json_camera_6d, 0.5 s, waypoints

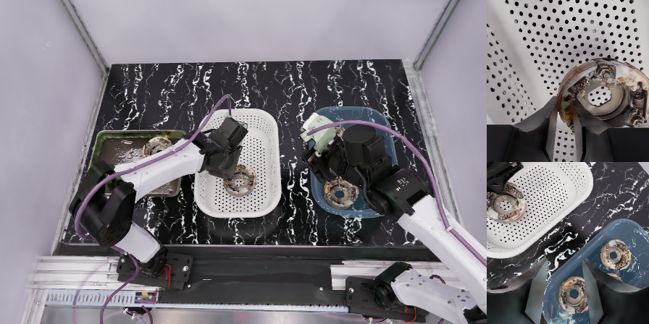R 161 -17 807, -52 -35 78, 65 -75 10, 41. L -48 33 992, 17 8 98, 94 28 -18, 18. Camera 973, -4 -48 -88
{"right": {"position": [0.161, -0.017, 0.807], "rotation": [-0.551, -0.559, -0.620, 0.652, -0.752, 0.098], "gripper": 0.041}, "left": {"position": [-0.048, 0.033, 0.992], "rotation": [0.289, -0.957, 0.027, 0.942, 0.280, -0.183], "gripper": 0.018}}

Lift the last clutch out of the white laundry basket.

{"right": {"position": [0.161, -0.017, 0.807], "rotation": [-0.551, -0.559, -0.620, 0.652, -0.752, 0.098], "gripper": 0.041}, "left": {"position": [-0.011, -0.028, 0.919], "rotation": [0.425, -0.900, -0.099, 0.844, 0.434, -0.315], "gripper": 0.000}}
